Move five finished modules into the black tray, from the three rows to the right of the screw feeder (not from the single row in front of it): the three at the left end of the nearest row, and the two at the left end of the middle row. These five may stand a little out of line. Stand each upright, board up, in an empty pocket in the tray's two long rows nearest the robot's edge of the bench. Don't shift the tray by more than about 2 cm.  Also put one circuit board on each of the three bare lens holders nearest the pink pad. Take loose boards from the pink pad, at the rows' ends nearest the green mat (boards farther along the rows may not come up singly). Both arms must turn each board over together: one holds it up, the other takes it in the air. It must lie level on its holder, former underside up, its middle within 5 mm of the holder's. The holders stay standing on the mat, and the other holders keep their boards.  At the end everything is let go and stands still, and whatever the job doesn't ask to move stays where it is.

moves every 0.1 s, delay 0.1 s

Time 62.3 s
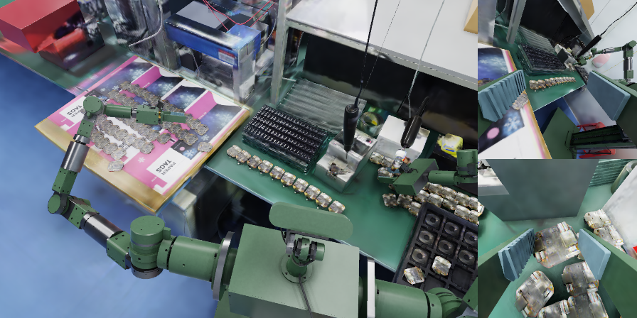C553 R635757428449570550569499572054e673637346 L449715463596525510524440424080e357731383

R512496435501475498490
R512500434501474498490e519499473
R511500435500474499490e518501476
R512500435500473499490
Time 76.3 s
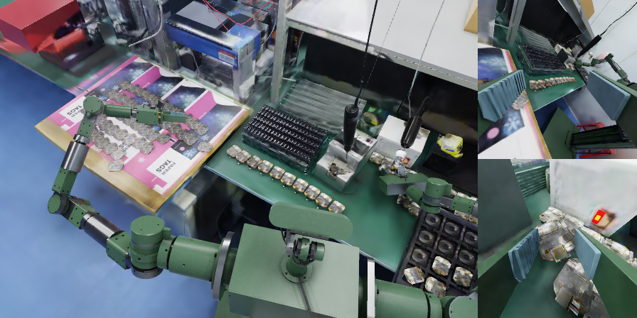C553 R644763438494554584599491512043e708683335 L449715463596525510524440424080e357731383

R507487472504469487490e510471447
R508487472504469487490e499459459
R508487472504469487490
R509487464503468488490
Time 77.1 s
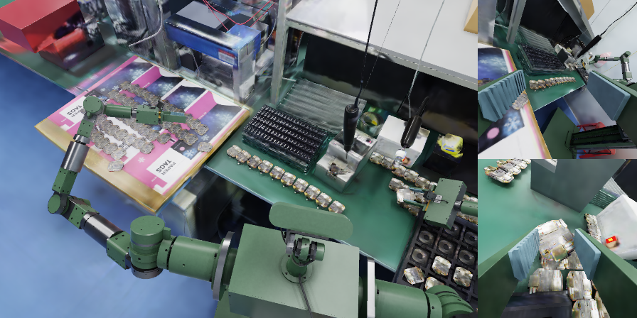C553 R649756404442560555543465583043e703650309 L449715463596525510524440424080e357731383

R515500437493478501490
R515501436492479501490
R515500436492479501490
R515500436493479501490
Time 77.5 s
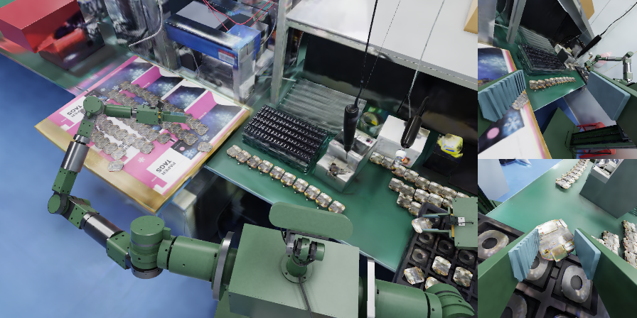C553 R655756376427563526513476596043e701646303 L449715463596525510524440424080e357731383

R515501436493479501490
R515501435492479501490
R515501435492479501490
R515501437492479501490
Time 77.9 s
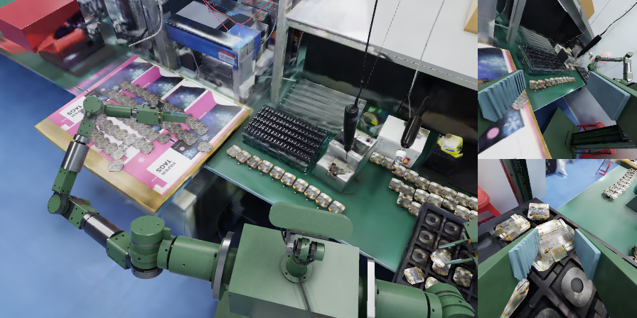C553 R661756349423563495482486597043e701646301 L449715463596525510524440424080e357731383

R514501438492480501490
R511502452494485500490
R507504467496489500490
R504507483498494500490
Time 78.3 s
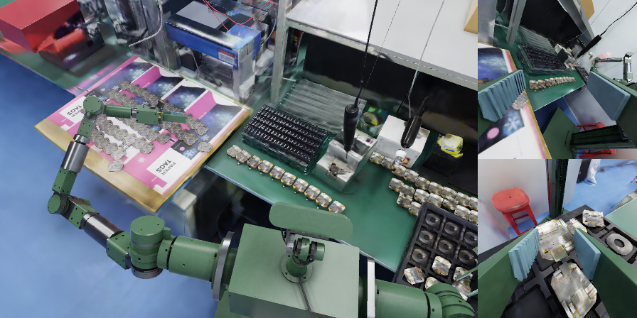C553 R667757326427561470458495591043e701646302 L449715463596525510524440424080e357731383

R501510493
R500506498
hold
hold
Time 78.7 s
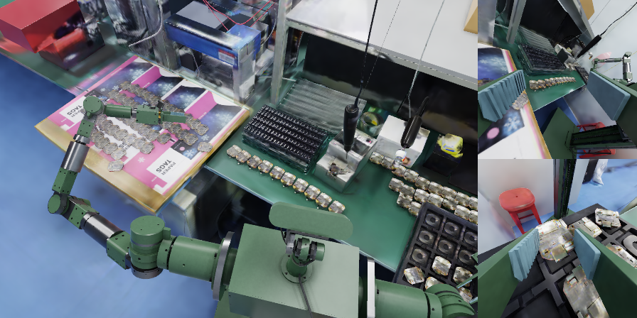C553 R667760323428561466455496589043e702647304 L449715463596525510524440424080e357731383

hold
R501509503497497500490
R501517505495494500490
R500516502497496500490
R500512500
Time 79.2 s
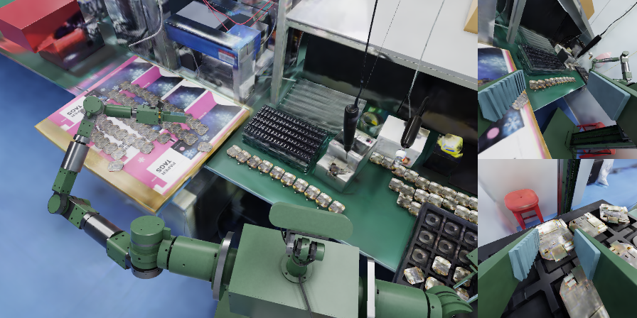C553 R667764324430559461451499587043e703650310 L449715463596525510524440424080e357731383

R500506500499499500514
R500502500499499500511
hold
hold
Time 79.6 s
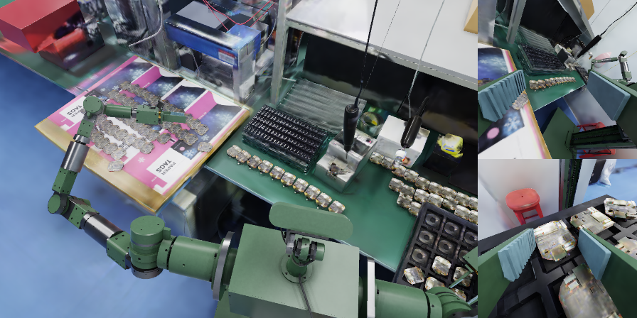C553 R667766324430559459450500586054e703651313 L449715463596525510524440424080e357731383

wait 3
R500489500
R500478500
R501466510501500500509
R501458519501501500509
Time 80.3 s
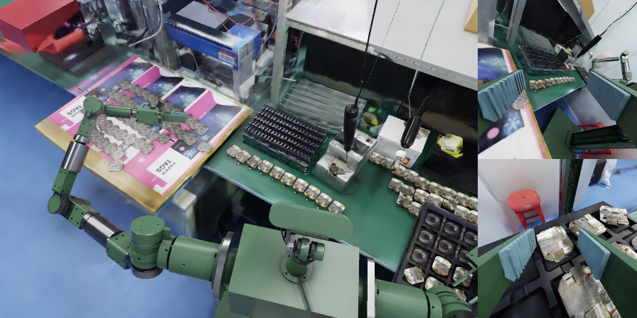C553 R667760325430559459449500586056e701648311 L449715463596525510524440424080e357731383

R502456524501500499514
R502457525500500499511
R501466521500500500510
R501475516500500500506
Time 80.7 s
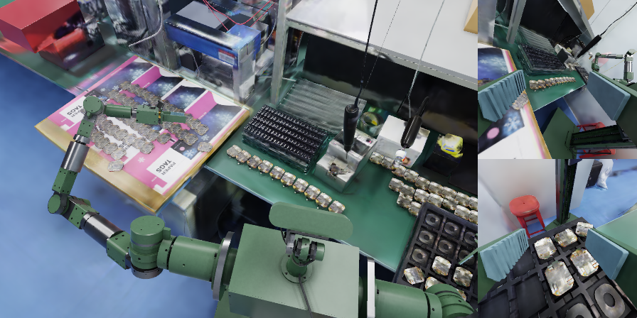C553 R668742334431559459449500586075e695640310 L449715463596525510524440424080e357731383

R501487508
R500496502
hold
hold
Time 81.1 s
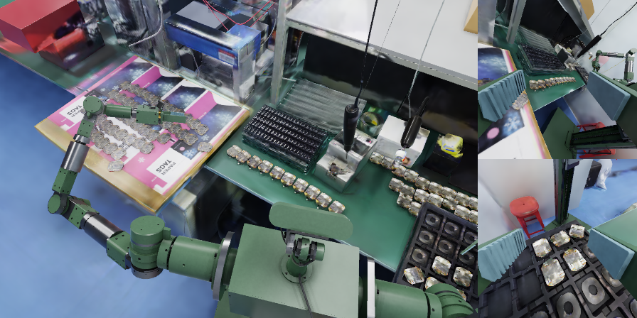C553 R668738337431560459449500586079e693638311 L449715463596525510524440424080e357731383

hold
hold
hold
hold
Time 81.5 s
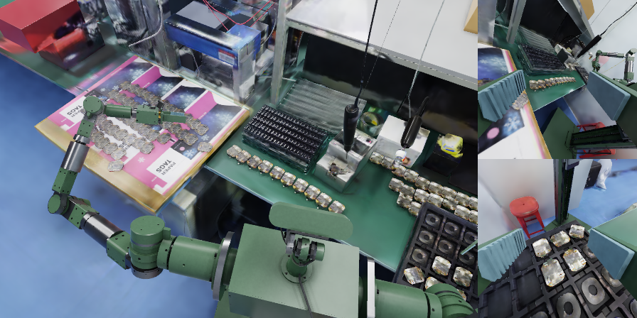C553 R668737337431560459449500586079e693638311 L449715463596525510524440424080e357731383

hold
hold
hold
hold
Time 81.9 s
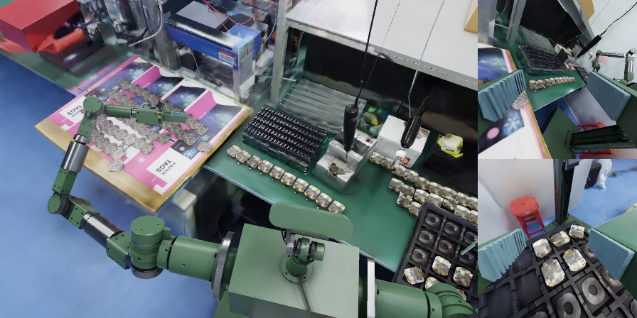C553 R668737337431560459449500586079e693638311 L449715463596525510524440424080e357731383

hold
hold
hold
hold
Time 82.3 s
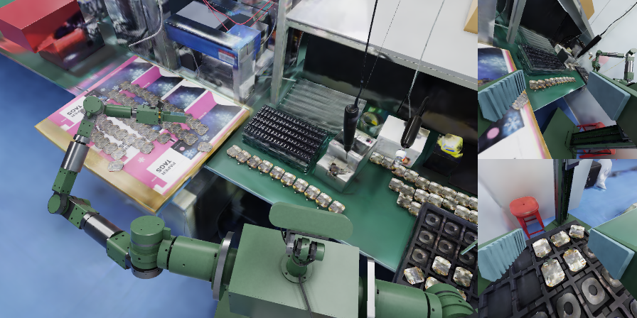C553 R668737337431560459449500586079e693638311 L449715463596525510524440424080e357731383

done
